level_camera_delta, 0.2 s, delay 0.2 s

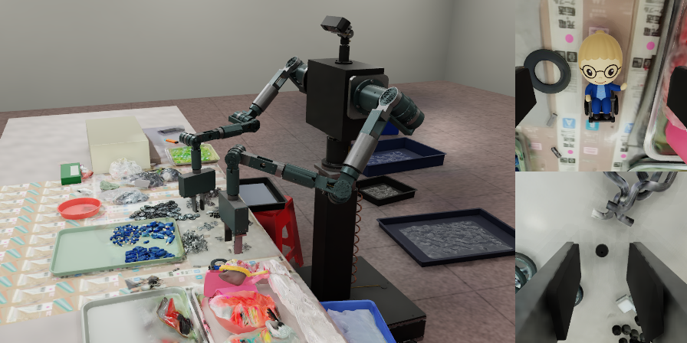R -244 851 1894, 0 100 0, 77 0 64, 28. L -78 763 1423, -1 100 0, 39 0 -92, 79. Camera 871, 0 34 94, 100 0 0

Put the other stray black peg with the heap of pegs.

R501505500500499500500 L501503500500500499501
